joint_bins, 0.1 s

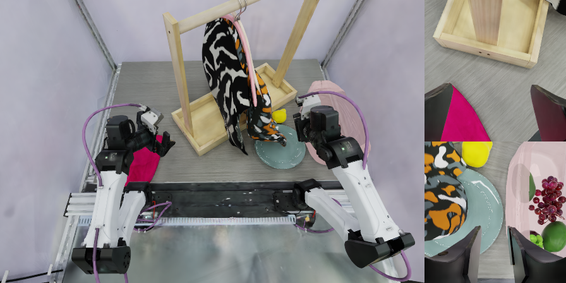R joints 16 39 50 -48 16 -9, 219 -292 215, 81 -5 -58, 15 -94 29, 30. L joints 0 34 38 -38 37 21, 205 214 194, 67 -60 -44, -67 -75 0, 86. Camera -193 33 902, 46 1 -89, 0 -100 -1

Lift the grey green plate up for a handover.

148 122 125 118 144 134 88 128 128 128 128 128 128 255
